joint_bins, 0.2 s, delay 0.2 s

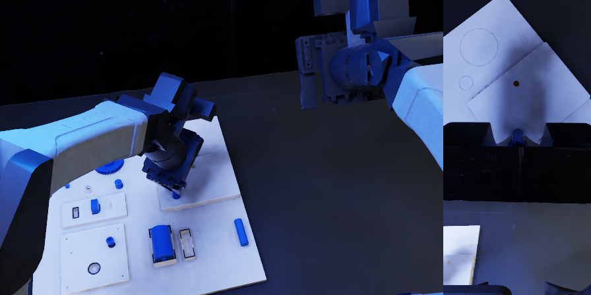R joints 0 72 71 -41 -1 -1, 337 -247 228, 74 2 -68, 2 -100 0, 74. L joints -36 110 78 -34 0 0, 330 12 46, 32 -24 -92, -58 -81 0, 13. Camera -122 5 725, 61 -11 -78, -18 -98 0

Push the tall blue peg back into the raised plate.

128 128 128 128 128 128 255 128 130 127 130 128 128 0
